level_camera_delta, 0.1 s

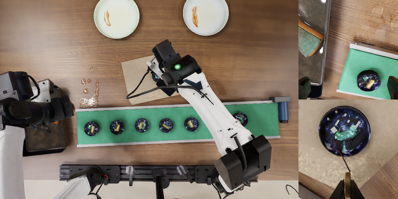R 77 693 75, 0 100 0, 66 0 75, 7. L -301 611 -32, 0 100 -1, 95 0 31, 82. Camera 749, 0 100 1, 100 0 0

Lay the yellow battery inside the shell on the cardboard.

R477500518499564500495 L500500500500500500501
